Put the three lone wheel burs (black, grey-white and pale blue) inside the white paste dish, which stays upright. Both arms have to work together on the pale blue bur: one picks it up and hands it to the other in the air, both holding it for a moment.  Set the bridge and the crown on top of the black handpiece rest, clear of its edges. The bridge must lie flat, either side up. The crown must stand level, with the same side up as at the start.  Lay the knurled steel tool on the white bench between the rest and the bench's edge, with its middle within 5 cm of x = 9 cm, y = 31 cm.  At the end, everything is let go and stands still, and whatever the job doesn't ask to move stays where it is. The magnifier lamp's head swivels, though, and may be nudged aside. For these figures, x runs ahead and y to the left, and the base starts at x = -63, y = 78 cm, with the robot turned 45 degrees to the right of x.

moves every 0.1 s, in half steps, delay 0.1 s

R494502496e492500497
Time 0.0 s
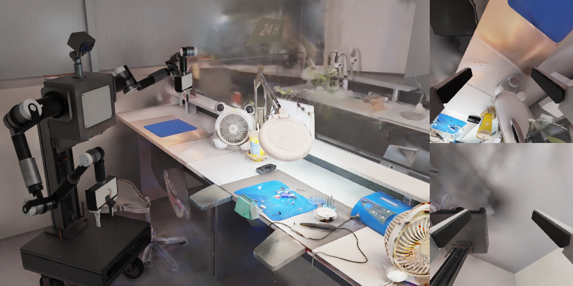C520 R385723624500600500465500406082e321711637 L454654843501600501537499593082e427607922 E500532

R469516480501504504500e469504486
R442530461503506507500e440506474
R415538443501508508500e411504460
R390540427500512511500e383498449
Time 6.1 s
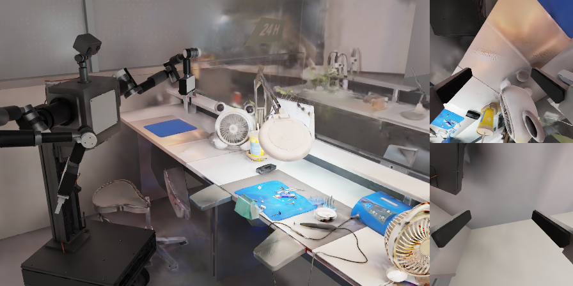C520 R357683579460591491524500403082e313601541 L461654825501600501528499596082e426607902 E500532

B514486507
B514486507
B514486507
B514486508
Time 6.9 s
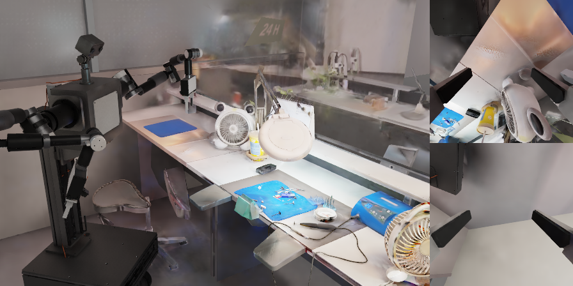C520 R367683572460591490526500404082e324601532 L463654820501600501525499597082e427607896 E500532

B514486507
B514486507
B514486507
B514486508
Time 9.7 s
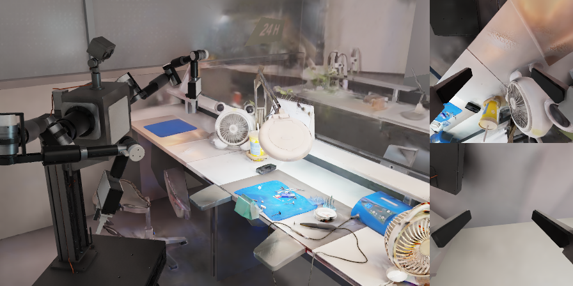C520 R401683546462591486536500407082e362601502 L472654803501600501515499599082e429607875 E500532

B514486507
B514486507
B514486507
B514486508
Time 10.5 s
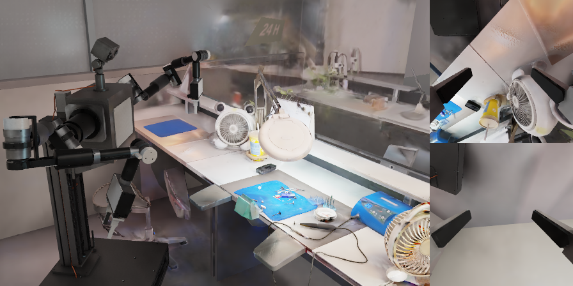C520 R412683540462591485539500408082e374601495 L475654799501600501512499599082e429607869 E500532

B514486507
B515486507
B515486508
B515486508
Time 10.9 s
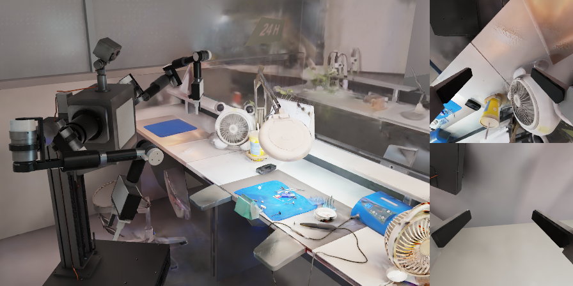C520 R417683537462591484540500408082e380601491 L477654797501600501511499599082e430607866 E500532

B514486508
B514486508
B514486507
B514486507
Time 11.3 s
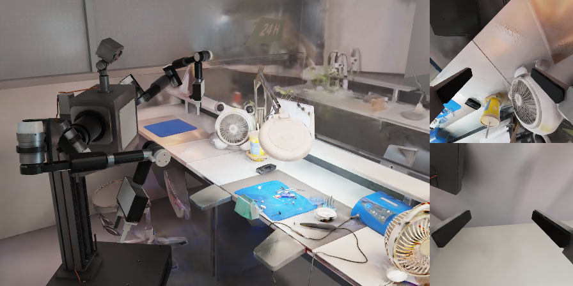C520 R422683534463591484541500409082e386601488 L478654794501600501509499600082e430607863 E500532

B514486507
B514486508
B514486508
B514486508
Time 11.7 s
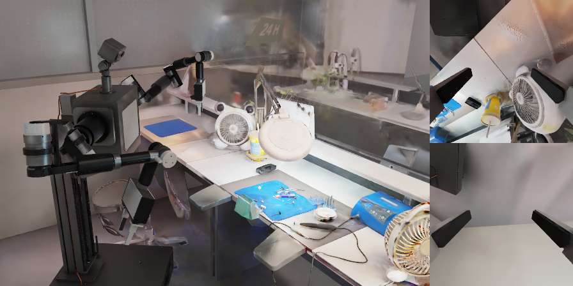C520 R428683531463591483543500409082e392601484 L480654792501600501508499600082e431607860 E500532

B514486508
B514486507
B514486507
B514486507
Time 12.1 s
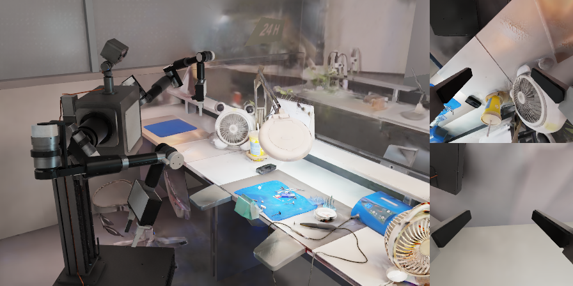C520 R433683528463591482544500410082e398601481 L482654790501600501507499600082e432607857 E500532

B514486508
B514486508
B514486508
B514486508
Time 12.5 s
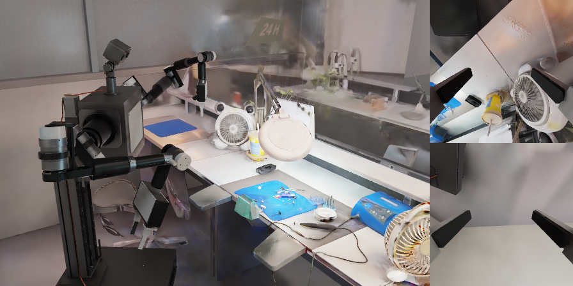C520 R438683525463591482545500411082e404601477 L483654788501600501505499600082e432607855 E500532

B514486507
B514486507
B514485507
B514485508
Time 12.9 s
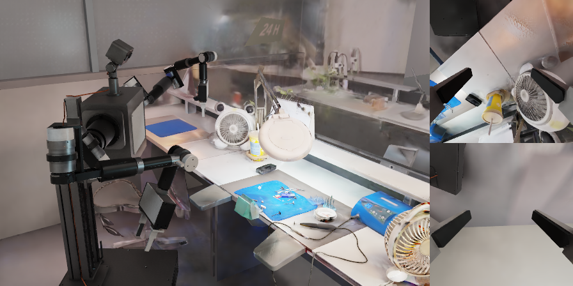C520 R444683522464591481546500411082e410601474 L485654786501600501504499600082e433607852 E500532

B515485508
B515486508
B515486508
B514486507
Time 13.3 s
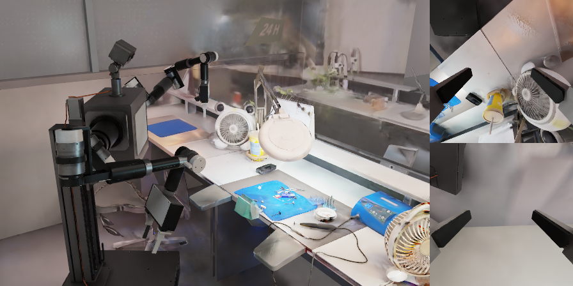C520 R449683519464591481548500412082e416601471 L487654784501600501502499600082e434607849 E500532

B514486507
B514486507
B514486508
B514486508
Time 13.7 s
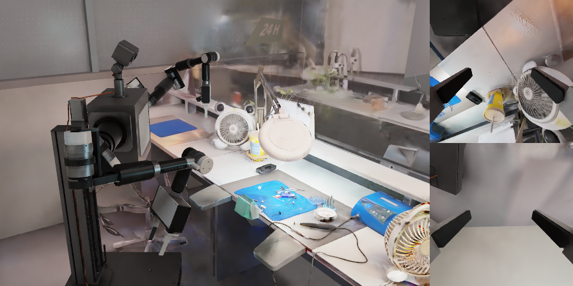C520 R455683517464591480549500413082e423601468 L489654782500600501501499600082e435607846 E500532

B514486507
B514486507
B514486508
B514486508
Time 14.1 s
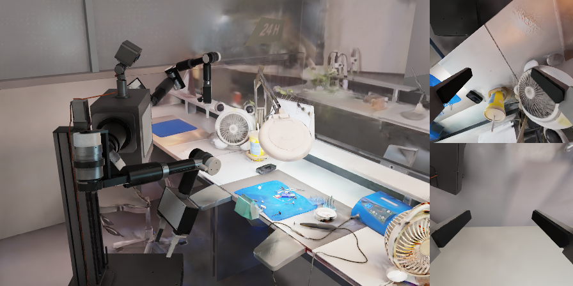C520 R460683514464591480550500413082e429601465 L490654779500600501499499600082e436607843 E500532

B514486508
B514486508
B514485507
B514485507
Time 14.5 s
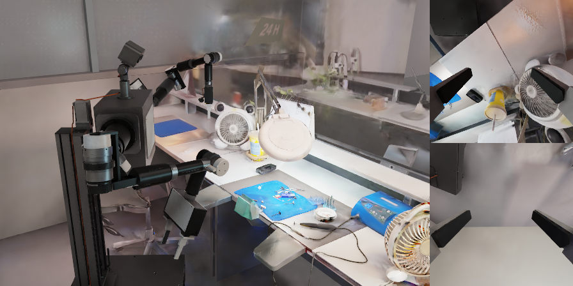C520 R466683512465591479551500414082e435601462 L492654778500600501498499600082e436607840 E500532

B514485507
B514486507
B514486508
B514486508
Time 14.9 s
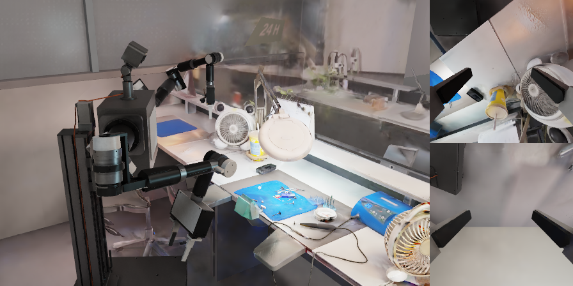C520 R472683509465591479553500415082e442601459 L494654775500600501497499600082e438607837 E500532

B514486508
B514486508
B514486507
B514486507
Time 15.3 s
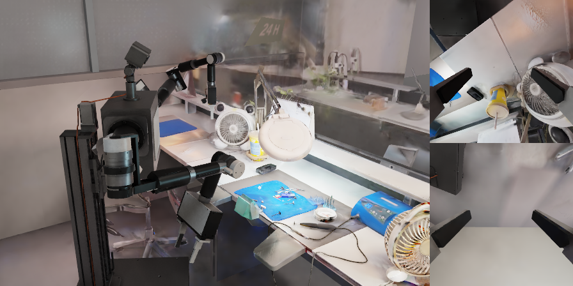C520 R477683507465591478554500416082e448601457 L496654774500600501495499600082e438607835 E500532

B514486507
B514486508
B514486508
B514486508
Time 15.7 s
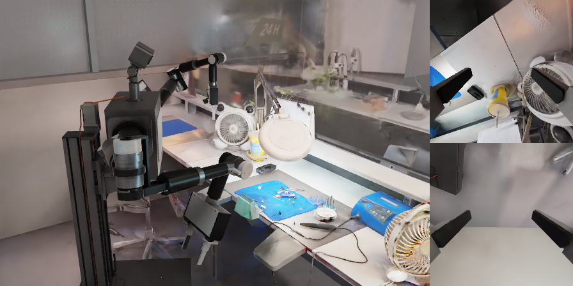C520 R483683505466591478555500416082e454601454 L498654772500600501494499600082e440607832 E500532

B514485508
B514485507
B514485507
B514486507
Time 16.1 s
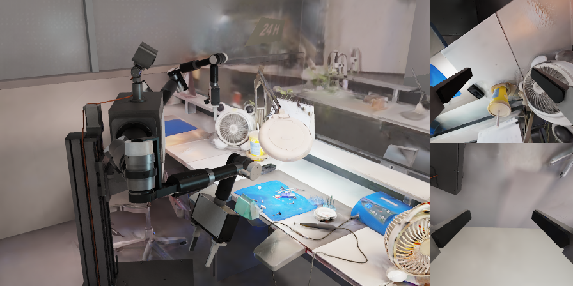C520 R489683503466591477556500417082e461601452 L500654770500600501492499600082e440607829 E500532

B514486508
B514486508
B514486508
B514486508
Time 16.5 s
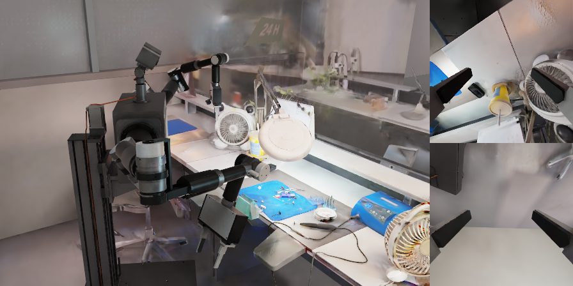C520 R495683501466591477557500418082e467601449 L502654768500600501491499600082e442607827 E500532

B514486507
B514486507
B514486507
B513486507
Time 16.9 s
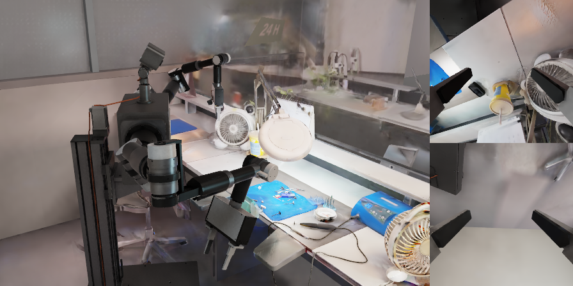C520 R500683499467591476559500419082e474601447 L504654766500600501489499599082e443607824 E500532

B513486508
B513486508
B514485508
B514485508
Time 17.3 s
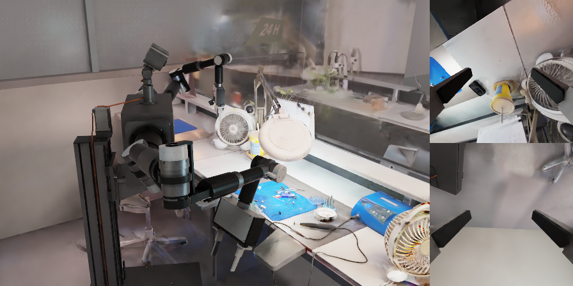C520 R506683497467591476560500420082e480601445 L505654764500600501488499599082e444607821 E500532

B514485507
B514486507
B514486508
B514486507
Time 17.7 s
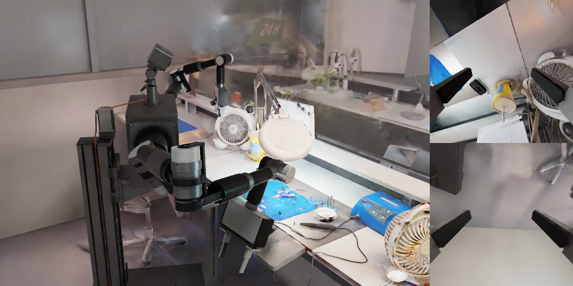C520 R512683496467591475561500421082e487601443 L508654762500600501487499599082e445607818 E500532

B514486508
B510489506
B507493503
B503496502
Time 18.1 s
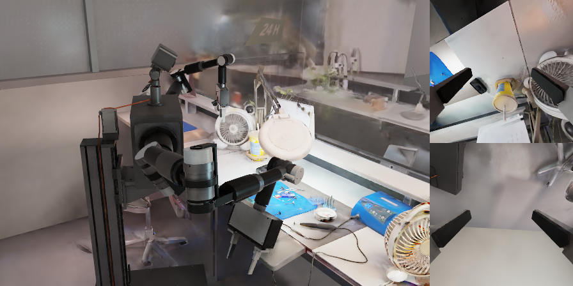C520 R517683494468591475562500421082e492601441 L509654761500600501485499599082e446607816 E500532

hold
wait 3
R506498503e504496503
R525492510497504493500e519488511
R547482523494506485500e535474522
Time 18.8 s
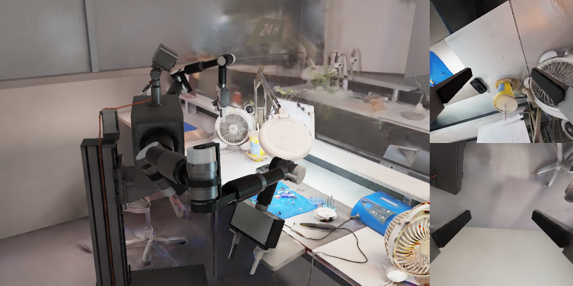C520 R519682495469591474561498421082e496599443 L509654761500600501485499599082e446607816 E500532

R569472539493508479500e553462536
R587464556490512474500e567452551
R598458576490512470500e577444566
R602452598495512465500e579436581
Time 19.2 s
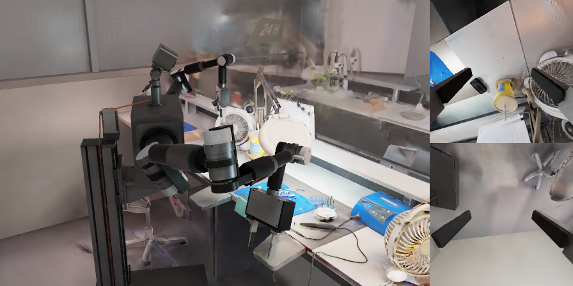C520 R537675507485594471551482416082e508589453 L509654761500600501485499599082e446607816 E500532

R601446621498514461500e579432595
R596440642500514462500e580430613
R582440664504512462500e574432629
R563444684510510463500e564436639
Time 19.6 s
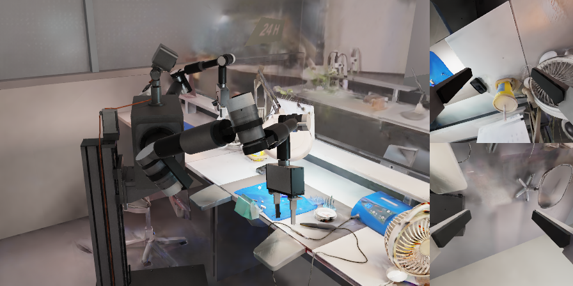C520 R558663537509596472532471410082e524576476 L509654761500600501485499599082e446607816 E500532

R541450698513510466500e550440647
R517456707517510470500e539448656
R492464709520506475500e525456656
R469474704521504479500e511464651
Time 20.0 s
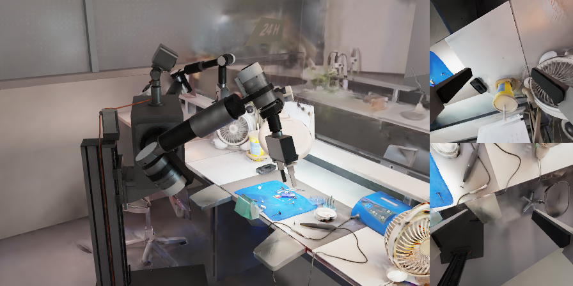C520 R563653582530594484518478404082e533564507 L509654761500600501485499599082e446607816 E500532

R451484691521504485500e502474646
R437492675520504489500e494482635
R430500653519504493500e486488619
R430504627517502496500e482494603
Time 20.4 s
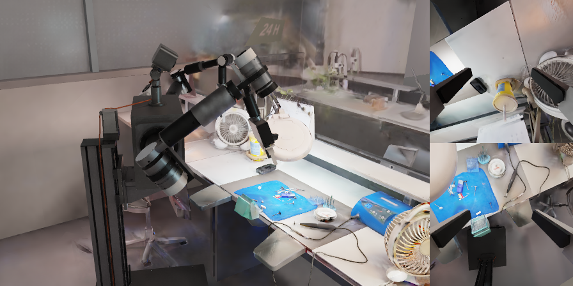C520 R551651620538592498512493401082e533560535 L509654761500600501485499599082e446607816 E500532

R436508600512500498500e483498582
R451508569508502499500e487500561
R472504540e491500535
R490502515e496500514
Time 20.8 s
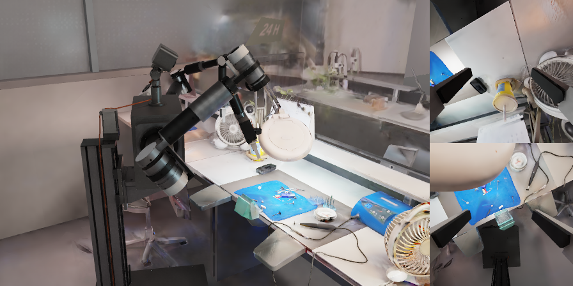C520 R541652636539592504510500401082e530559549 L509654761500600501485499599082e446607816 E500532

hold
hold
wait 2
R506500503502496500500e503500492
R525500508506488499500e511506479
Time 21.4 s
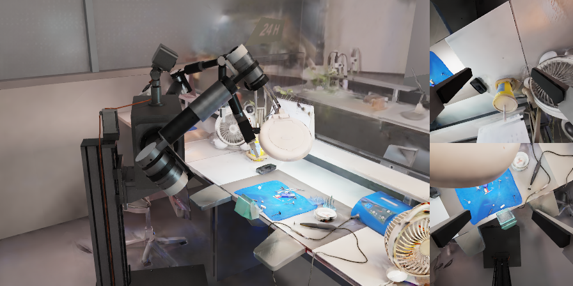C520 R540652637539592505512501401082e531560549 L509654761500600501485499599082e446607816 E500532

R551500512509480495500e520512463
R571500511509472493500e526518449
R586500509510464489500e530524438
R594500504512462486500e531530430
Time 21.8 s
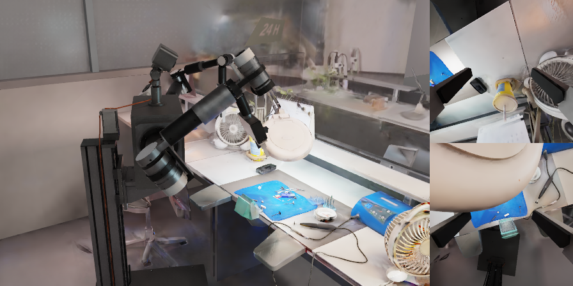C520 R554653640540589520536505407082e535563540 L509654761500600501485499599082e446607816 E500532

R599498499513464484500e530532426
R594500492509466481500e525534429
R585502487505468481500e520532434
R571504483503474482500e515530444
